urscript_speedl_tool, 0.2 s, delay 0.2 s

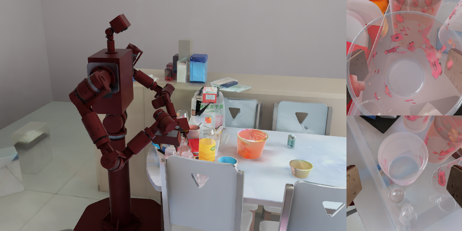R -22 774 1636, 14 83 54, 96 1 -27, 74. L 44 816 1780, 28 72 -63, -91 0 -40, 67. Camera 897, 0 34 94, 100 0 0

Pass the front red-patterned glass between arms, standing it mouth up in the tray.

speedl(in_tool([0.003, 0.011, 0.086, 0.00, 0.00, 0.00]), a=5) # right
rq_move(0) # right
speedl(in_tool([0.003, 0.003, -0.001, 0.00, 0.00, 0.00]), a=5) # left
rq_move(0) # left
